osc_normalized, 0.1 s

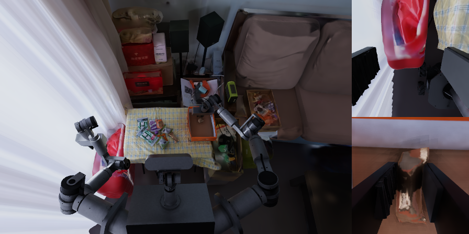R 628 -226 29, 31 1 -95, 1 -100 -1, 28. L 354 443 148, 2 0 -100, -2 -100 -1, 72. Camera -88 -15 1307, 48 -2 -88, -4 -100 0

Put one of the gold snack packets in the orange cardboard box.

[-0.004, -0.003, -0.002, 0.000, 0.000, 0.000, -0.20, 0.000, 0.000, 0.000, 0.000, 0.000, 0.000, -0.99]
